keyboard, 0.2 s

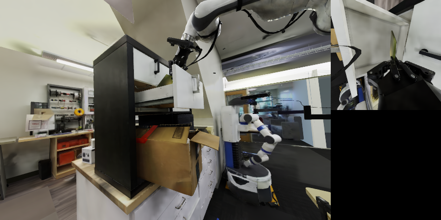R 53 -224 613, -44 84 31, -72 -54 44, 8. Camera 370, 0 -5 100, 100 5 0

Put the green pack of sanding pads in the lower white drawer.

> a13 f25 w1 k2 e1 l2 x8
